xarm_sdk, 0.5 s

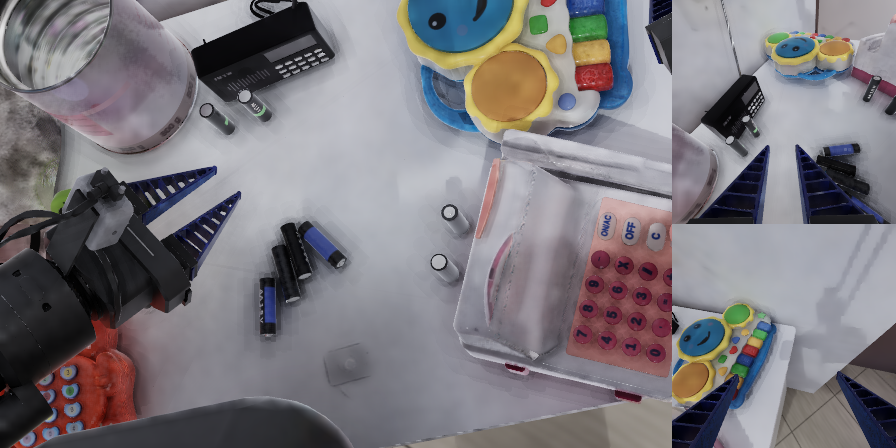R 436 -326 152, 78 20 -59, 25 -97 0, 103. L 393 92 76, 53 -72 -45, -83 -53 -14, 29. Camera 93 -200 835, 30 24 -92, -16 -94 -30
right.set_servo_cartesian([435.6, -325.7, 151.7, -179.8, -54.0, 14.2])
right.set_gripper_position(850)
left.set_servo_cartesian([393.4, 92.2, 76.0, -162.2, -62.0, -73.4])
left.set_gripper_position(240)

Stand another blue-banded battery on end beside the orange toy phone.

left.set_servo_cartesian([370.2, 92.3, 72.3, -160.8, -51.3, -93.8])
left.set_gripper_position(246)
